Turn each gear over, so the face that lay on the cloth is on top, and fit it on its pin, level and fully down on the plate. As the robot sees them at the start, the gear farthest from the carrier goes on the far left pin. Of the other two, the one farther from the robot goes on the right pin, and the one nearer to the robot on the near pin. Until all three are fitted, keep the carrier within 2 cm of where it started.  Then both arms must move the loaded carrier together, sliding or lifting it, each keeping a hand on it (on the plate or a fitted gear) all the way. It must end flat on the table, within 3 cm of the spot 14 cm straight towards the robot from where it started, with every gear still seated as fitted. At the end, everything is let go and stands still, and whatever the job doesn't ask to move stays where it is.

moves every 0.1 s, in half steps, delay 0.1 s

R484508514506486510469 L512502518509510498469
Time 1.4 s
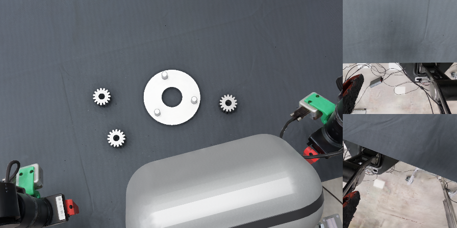C580 R576712269502596473582514555097 L439714236508599491597495525097

R470518527510472519469 L525506538518518494469
R446530548517456531481 L552510569534538490481
R433538561519444540500 L570514588543550486500
R427540566520442542500 L585516596546558483500
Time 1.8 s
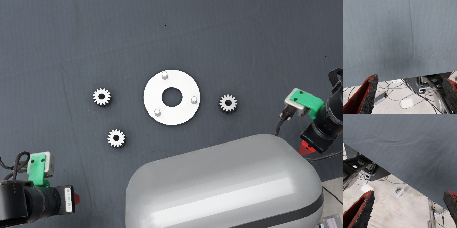C580 R564717279485597484550522584066 L448715252515598514599486494067

R429542567520442542500 L587518597548558483500
R429544567522442543500 L586520598548556483500
R430544565520444542500 L585522594546556483500
R430544565520442542500 L583522596543554484500
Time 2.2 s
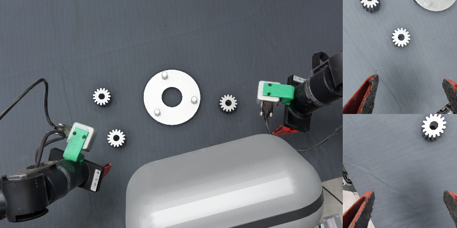C580 R550725293460591487500514599066 L464718272536586537585487449067

R427544566520442542500 L581524595543552484500
R433554551514454533500 L574520583539546485500
R439564536510466525500 L565520570533540486500
R458556512503482513500 L547514549523528489500
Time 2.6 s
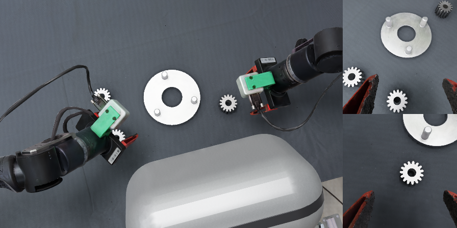C580 R538735302446582482467499594066 L477720288556571544563498423067

R476544498 L528512534514516493500
R488522497 L516506517507508498500
R496510501 L506504508
L503500503
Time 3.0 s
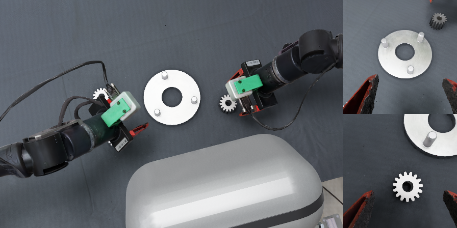C580 R536739302446582481466499594066 L480721291559568544559500419066

hold
hold
hold
hold
hold
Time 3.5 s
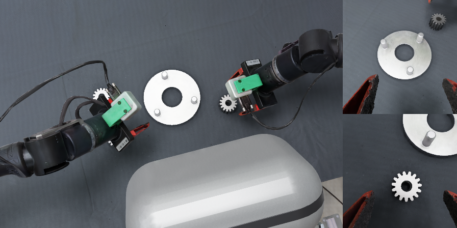C580 R536739302446582481466499594066 L480721291559568544559500419066

hold
R485514496
R471528493
R470540488
R480544491
R491540496
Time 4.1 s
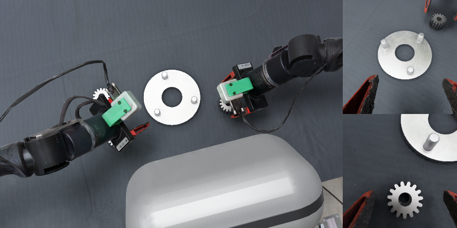C580 R531746301445582481467500594066 L480721291559567544559500419066

R495534497
R497520497500500500464
R499510498500500500464
R500502500502500500477
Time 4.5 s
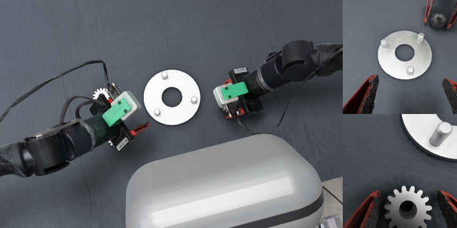C580 R530750301445582481467500594042 L480721291559567544559500419066

R501502502502500500489
R502502500502500500489
R502502500500500500489
R508480502 L506492500505500497500
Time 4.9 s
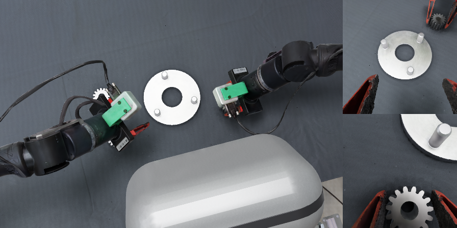C580 R530750301445581481467499594042 L480721291559567544559500419066

R512458503 L513486497512500495500
R508416502480500505490 L527466490525500492500
R502386507462502513490 L541450484534500488500
R488390514444506517490 L553438478541500486500
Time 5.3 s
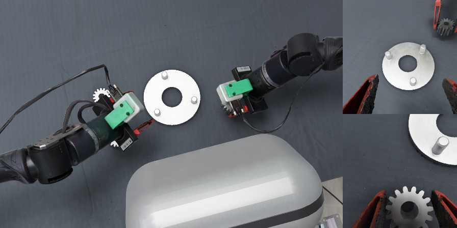C580 R531737298443576468465513593042 L485714292562555556561511421066

R482410512431506519490 L556434475544500482500
R473420508424506522490 L565432473546502481500
R464418503422504521490 L565434471546500481500
R465418501422504521490 L567434472544500480500
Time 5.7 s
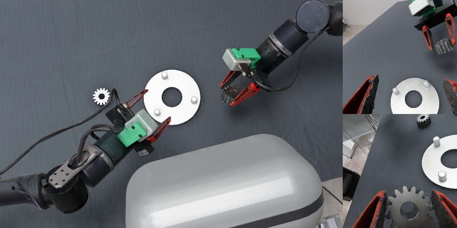C580 R528721300432542440465553577042 L494699291565525572565532431066

R465418499422502523490 L571432471544502480500
R468418498422502523490 L571432473544502480500
R468418498422502523490 L571430473544502480500
R468416496421500525490 L567440482540502481500
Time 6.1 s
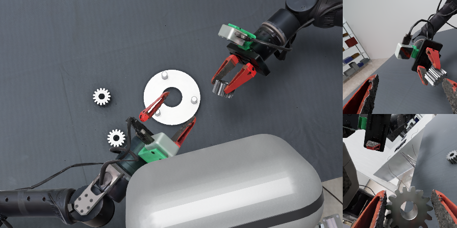C580 R522705300427495432456580541042 L506684287565492576570545445066

R469416498421500525490 L562452493537500483500
R471420499424500524490 L546478512521500489500
R476424498428500523490 L535502525505502495500
R485440496450500518490 L519506523
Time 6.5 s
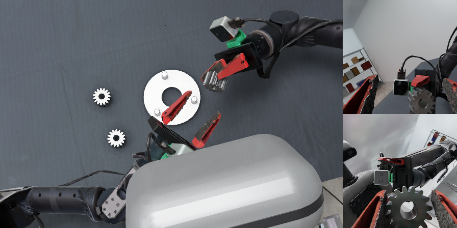C580 R517691301429451449444583498042 L514680289563476573574548452066

R488458497468498512490 L510502517
R496474501483498508490 L504496507
R498484500492498506490 L501496504
R500488498 L500496502
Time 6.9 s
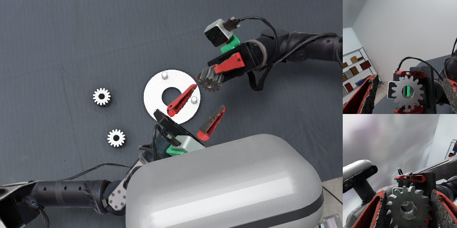C580 R515687301432442456441579487042 L515681291563475573574548452066

R502488500 L500496500
R502486500
R502486500 L500496500
R500490500
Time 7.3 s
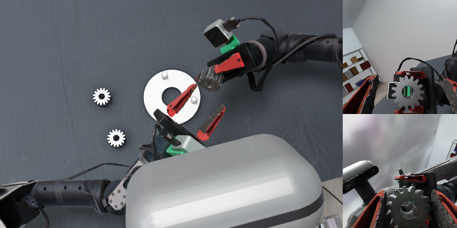C580 R515686300433440456440579486042 L515681291563475573574548452066

R500494500
R500496500
hold
hold
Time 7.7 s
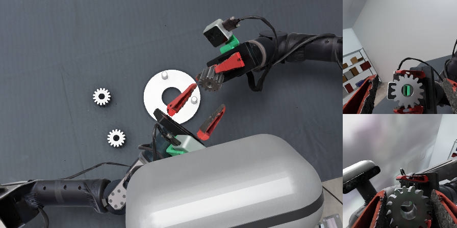C580 R515686301433440456439578486042 L515680291564475573574548452066

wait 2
L505504512
L509510523
L512512532
L514512535
L513510530
